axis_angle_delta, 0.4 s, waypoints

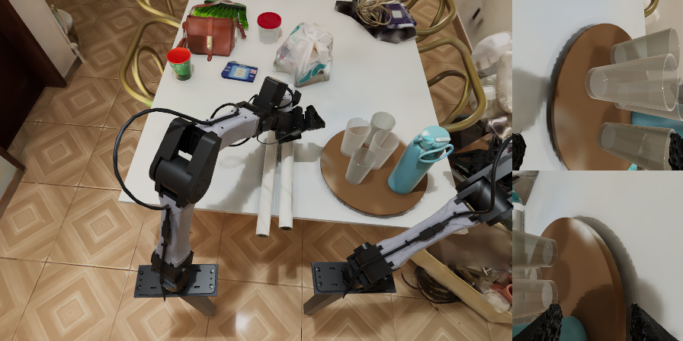R 293 -552 105, 69 46 -57, -18 -65 -74, 46. L 387 -136 138, 18 -81 -55, -19 -58 79, 94. Camera -159 36 842, 50 -2 -86, -2 -100 1

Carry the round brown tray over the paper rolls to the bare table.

right position: -1.2 2.4 -3.9; rotation: 0.97 -0.23 0.13 8.2; gripper: 4.6
left position: -0.9 -3.4 -4.6; rotation: -0.85 0.39 -0.36 4.7
